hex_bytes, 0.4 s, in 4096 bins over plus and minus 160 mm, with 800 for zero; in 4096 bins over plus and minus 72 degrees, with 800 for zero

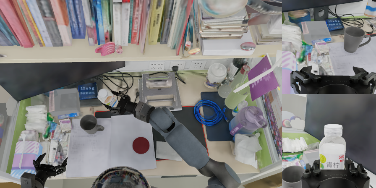R -160 1045 508, -84 28 46, 41 -21 89, 59. L -385 1156 270, 16 60 78, 98 -2 -19, 103. Camera 1260, 0 89 45, 100 0 0

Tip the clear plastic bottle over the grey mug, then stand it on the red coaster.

97C65BAFD807800725D05800800800800800800000
